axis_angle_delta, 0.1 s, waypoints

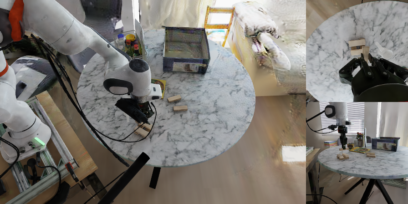R 439 -262 82, -1 2 -100, -22 98 2, 24. Camera 131 -729 942, 38 47 -80, 78 -63 0

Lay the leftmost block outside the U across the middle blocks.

position: -1.7 -0.9 -1.5; rotation: -0.10 0.01 1.00 7.5; gripper: 1.2
